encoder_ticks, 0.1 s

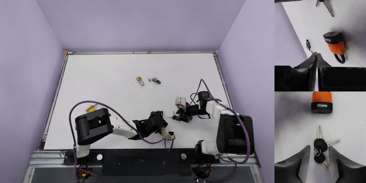R joints -5 81 34 -37 -53 -80, 220 -211 49, 14 78 -61, 98 -18 0, 36. L joints -73 110 52 22 -23 75, 228 -107 62, 58 -60 -55, -38 40 -84, 0. Camera -156 7 953, 51 1 -86, 0 -100 -2
1986,2964,2439,1625,1447,1133,36,1216,3299,2635,2301,1791,2896,0

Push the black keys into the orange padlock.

1984,2957,2437,1626,1445,1140,37,1216,3299,2635,2301,1791,2896,0
